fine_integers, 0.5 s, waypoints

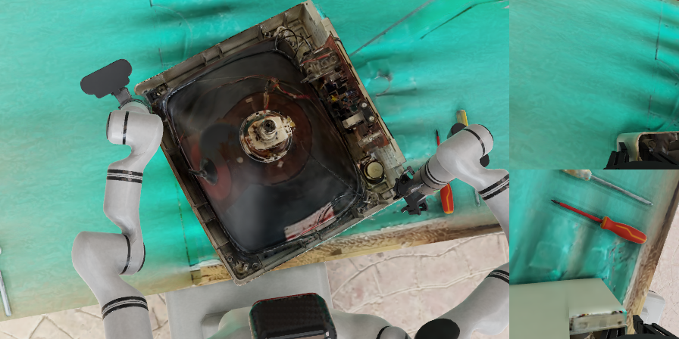R 225 -330 113, -25 8 -96, -91 -35 21, 23. L 535 194 87, 35 -1 -94, 31 -94 13, 22. Camera 253 97 1449, 7 -9 -99, -15 -99 8
22513,-32988,11264,24900,-17419,-3879,2321,53522,19430,8684,29798,5040,5355,2163

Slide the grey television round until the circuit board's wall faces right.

20123,-34195,11446,24301,-17225,-4446,1746,54300,16317,9367,29143,4735,5531,1726
